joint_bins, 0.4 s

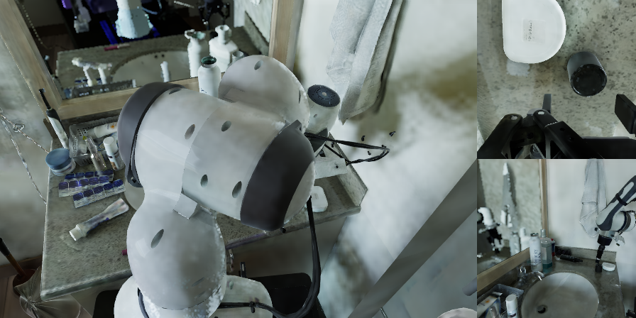R joints -10 -2 -27 -144 12 150 -54, 411 -279 75, 19 2 -98, -11 99 0, 67. Camera -196 -47 853, 66 -8 -75, -11 -99 1

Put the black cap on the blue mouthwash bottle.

130 132 128 119 137 140 121 197
